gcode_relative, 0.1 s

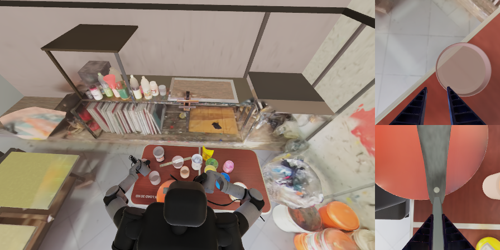R 253 -52 208, 0 44 -90, 100 6 2, 14. L 462 432 73, 36 42 -83, 76 -65 0, 31. Camera -43 -34 1349, 63 3 -77, 5 -100 1

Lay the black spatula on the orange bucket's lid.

T1 G91 G1 X-9.1 Y19.4 Z3.5 A-2.6 B-0.2 C5.5 S0.0
T2 G91 G1 X0.0 Y0.0 Z0.0 A0.0 B0.0 C0.0 S30.1
